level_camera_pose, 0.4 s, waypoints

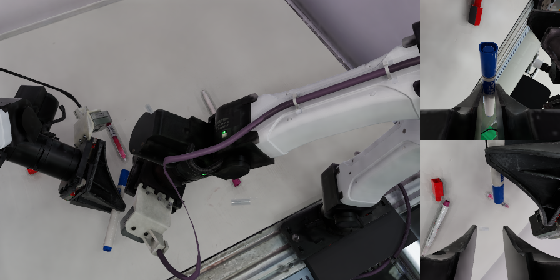R -113 609 308, -62 78 12, -75 -63 18, 34. L -165 636 248, 77 63 -10, 63 -77 -3, 14. Camera 718, 0 86 50, 100 0 0
R472652327438578512425437518034 L459659312577563490563423497014

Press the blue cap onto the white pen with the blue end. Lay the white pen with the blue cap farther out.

R481653332456589512420455539034 L446659317565575504569438536000
